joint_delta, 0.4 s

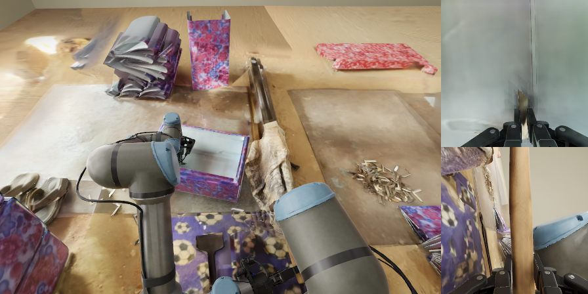R joints 12 -118 -128 -114 84 100, 141 -216 148, 33 -94 0, -17 -5 98, 28. L joints -87 -134 -83 -52 91 108, 716 247 36, 0 0 -100, -96 28 0, 11. Camera -80 52 1005, 68 -2 -73, -3 -100 0

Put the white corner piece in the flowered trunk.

R500500500500500500473 L500500499501500500519
